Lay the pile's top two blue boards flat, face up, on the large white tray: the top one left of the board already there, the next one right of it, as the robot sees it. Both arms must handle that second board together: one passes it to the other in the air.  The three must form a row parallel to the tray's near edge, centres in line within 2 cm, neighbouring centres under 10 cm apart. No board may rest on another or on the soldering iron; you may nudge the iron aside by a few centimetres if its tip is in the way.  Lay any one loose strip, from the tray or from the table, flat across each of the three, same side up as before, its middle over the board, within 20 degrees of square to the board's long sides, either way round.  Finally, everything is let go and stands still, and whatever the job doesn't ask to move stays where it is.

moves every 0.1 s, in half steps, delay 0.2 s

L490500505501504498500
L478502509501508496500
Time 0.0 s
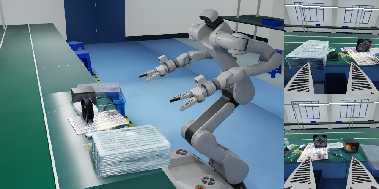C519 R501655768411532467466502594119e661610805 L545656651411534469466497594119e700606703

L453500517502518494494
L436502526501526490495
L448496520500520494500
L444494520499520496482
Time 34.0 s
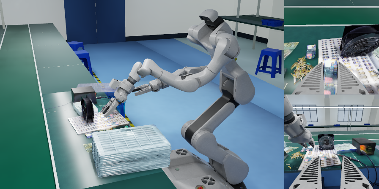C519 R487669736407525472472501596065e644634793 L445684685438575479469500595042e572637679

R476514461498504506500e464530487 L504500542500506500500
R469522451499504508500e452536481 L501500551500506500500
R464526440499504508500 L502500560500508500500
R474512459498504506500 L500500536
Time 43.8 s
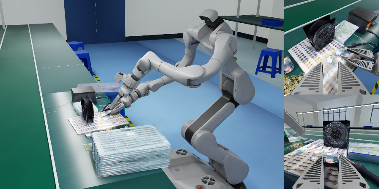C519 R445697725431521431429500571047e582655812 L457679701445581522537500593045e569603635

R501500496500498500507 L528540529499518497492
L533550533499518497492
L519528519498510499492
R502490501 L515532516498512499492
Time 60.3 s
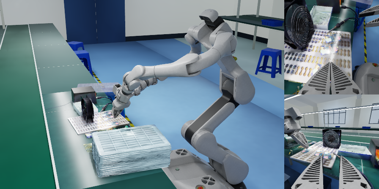C519 R461684749431521431429500570054e600646832 L458693694467583545582501558000e561586638

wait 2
L501498492501504498500
L502498484501508498500
L501506475497512501500
L502510475497514501500
L504510478499514502500
L502508484499510502500
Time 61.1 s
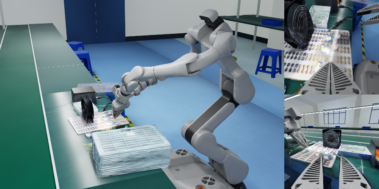C519 R461684749431521431429500570054e600646832 L459693690471583548585499553000e561585638

L502512488498510499500
L503514492498510499500
L501512496500510500500
L504514495500510500500
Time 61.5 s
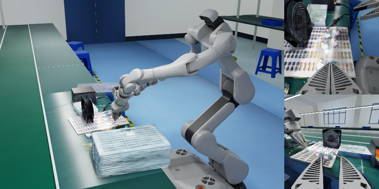C519 R461684749431521431429500570054e600646832 L459693687474583550588500547000e559586641

L504516495498510499500
L504516499498510499500
L503514503498508499500
L503510503498506499514
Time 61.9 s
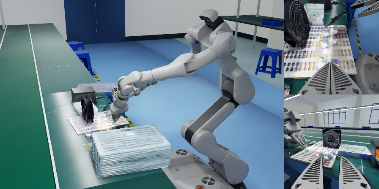C519 R461684749431521431429500570054e600646832 L459695686477583552591500541000e556587645

L504508501498504499514
L504508501497502501510
L504508499
L504508495
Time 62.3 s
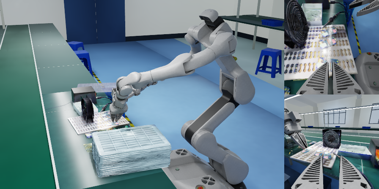C519 R461684749431521431429500570054e600646832 L459695686478583552592500538012e555587648

L501506496
hold
hold
hold
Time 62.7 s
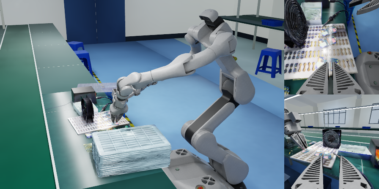C519 R461684749431521431429500570054e600646832 L460696686478583551592500538012e555588648

hold
hold
hold
L504490495500500500516
L508482494500500500516
